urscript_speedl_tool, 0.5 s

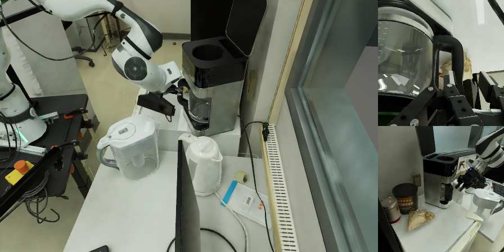R -65 659 859, 25 73 63, -92 -2 39, 36. Camera 967, 0 71 70, 100 0 0

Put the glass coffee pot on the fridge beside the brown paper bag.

speedl(in_tool([0.009, -0.001, 0.014, -0.01, -0.01, -0.04]), a=5)
rq_move(153)
